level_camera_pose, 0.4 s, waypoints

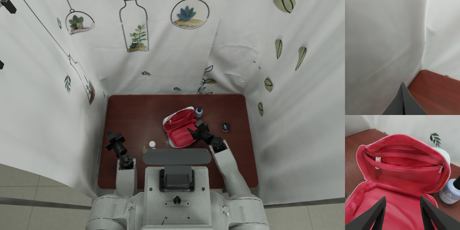R 110 1233 485, -61 42 67, 74 0 67, 49. L -357 1129 419, -57 7 82, 82 4 57, 0. Camera 1346, 0 91 41, 100 1 0
R527808371439542567574500567049 L411782355443507582582504557000

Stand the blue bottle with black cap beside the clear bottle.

R548811391460546579589500545045
